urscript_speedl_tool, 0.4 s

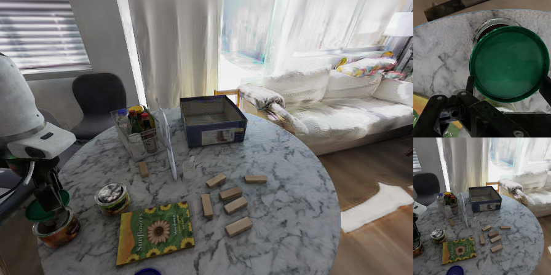R -365 389 278, -6 100 -4, -60 -1 80, 79. Camera 504, 0 57 82, 100 -1 0

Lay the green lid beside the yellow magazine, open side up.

speedl(in_tool([0.000, 0.001, 0.002, 0.00, 0.00, 0.00]), a=5)
rq_move(143)
